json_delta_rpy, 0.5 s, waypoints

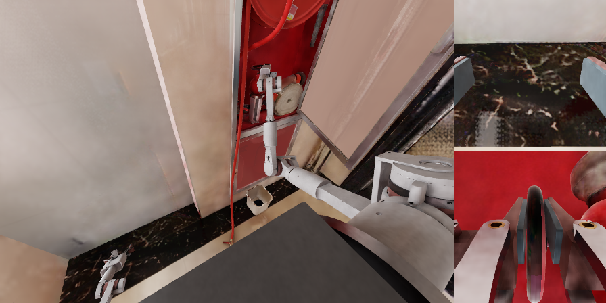R 827 -675 1254, 71 -71 -1, 0 0 -100, 14. L 641 405 416, 73 2 -68, 0 -100 -2, 78. Base. Head -29 41. Camera 102 -27 1452, 66 -35 -66, -47 -88 0

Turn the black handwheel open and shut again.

{"right": {"position": {"x": 1.7, "y": -14.8, "z": 0.3}, "rotation": {"roll": 0.1, "pitch": 0.0, "yaw": 12.4}, "grip": 0.00}, "left": {"position": {"x": -0.1, "y": 0.0, "z": 0.0}, "rotation": {"roll": 0.1, "pitch": 0.0, "yaw": 0.0}}, "head": {"pan": 0.1, "tilt": 0.1}}
